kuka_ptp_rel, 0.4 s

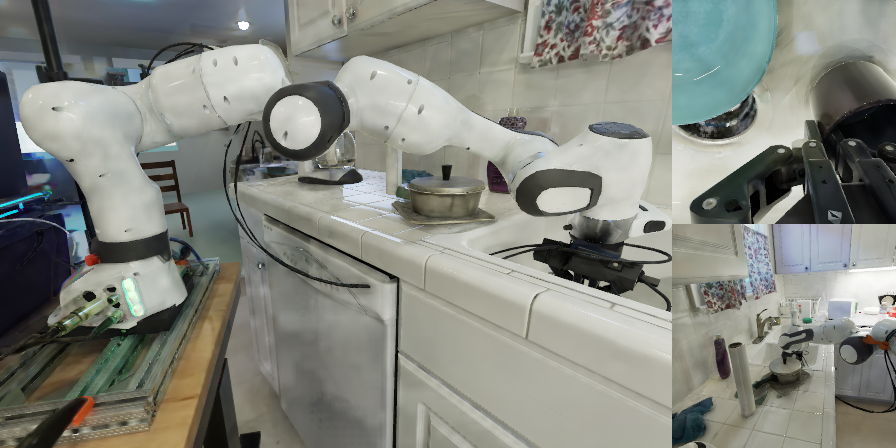R joints -12 78 -1 -40 21 128 -53, 834 -123 -142, 25 22 -94, -53 85 6, 5. Camera 285 -617 198, 13 95 -28, 99 -15 -3

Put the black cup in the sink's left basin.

PTP_REL {A1 -0.04, A2 1.06, A3 0.05, A4 1.02, A5 -0.05, A6 0.03, A7 0.00}
GRIP(0.0)
